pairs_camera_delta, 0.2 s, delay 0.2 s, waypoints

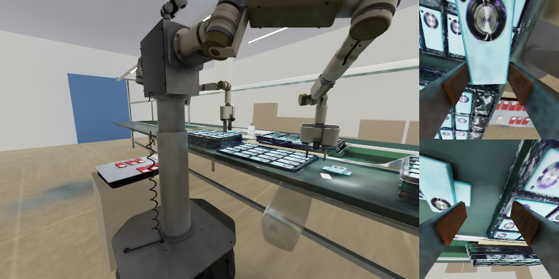R 537 85 816, 18 89 43, -80 -12 59, 66. L 125 -64 1136, 0 99 17, -59 14 -80, 55. Camera 283, 0 -98 -18

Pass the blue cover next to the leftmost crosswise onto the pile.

R: position x=-104 y=-60 z=+145 rotation rx=+0.9 ry=-30.7 rz=-4.0 grip=-1 | L: rotation rx=-0.1 ry=+0.0 rz=+0.1 grip=-12
